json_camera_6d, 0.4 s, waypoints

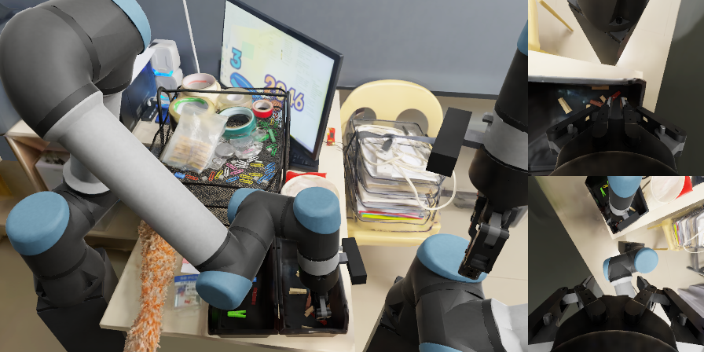R 265 86 479, 6 74 67, 50 -61 62, 85. L 115 276 793, 10 79 61, 5 61 -79, 18. Camera 794, 2 -73 -68
{"right": {"position": [0.265, 0.086, 0.479], "rotation": [-0.865, -0.294, 0.407, 0.498, -0.606, 0.620], "gripper": 0.085}, "left": {"position": [0.115, 0.276, 0.793], "rotation": [0.994, -0.109, -0.017, 0.052, 0.605, -0.794], "gripper": 0.018}}

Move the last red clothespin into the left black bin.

{"right": {"position": [0.265, 0.086, 0.479], "rotation": [-0.865, -0.294, 0.407, 0.498, -0.606, 0.620], "gripper": 0.085}, "left": {"position": [0.113, 0.269, 0.799], "rotation": [0.800, 0.165, -0.576, -0.562, 0.540, -0.626], "gripper": 0.018}}
